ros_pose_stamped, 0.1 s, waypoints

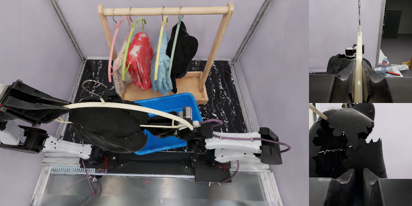R 35 32 452, 2 75 66, 100 -3 0, 10. L -5 210 622, -2 -91 41, -100 3 0, 11. Camera -194 -18 972, 50 3 -87, 3 -100 -1
right_pose: {position: {x: 0.0354, y: 0.0323, z: 0.4523}, orientation: {x: -0.296, y: -0.289, z: -0.655, w: 0.632}}
right_gripper: {position: 0.0101}
left_pose: {position: {x: -0.0047, y: 0.2100, z: 0.6219}, orientation: {x: 0.380, y: -0.388, z: 0.585, w: 0.602}}
left_gripper: {position: 0.0112}

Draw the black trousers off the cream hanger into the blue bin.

right_pose: {position: {x: 0.0432, y: 0.0215, z: 0.4518}, orientation: {x: -0.302, y: -0.289, z: -0.649, w: 0.635}}
right_gripper: {position: 0.0000}
left_pose: {position: {x: -0.0057, y: 0.2124, z: 0.6210}, orientation: {x: 0.380, y: -0.387, z: 0.587, w: 0.601}}
left_gripper: {position: 0.0000}
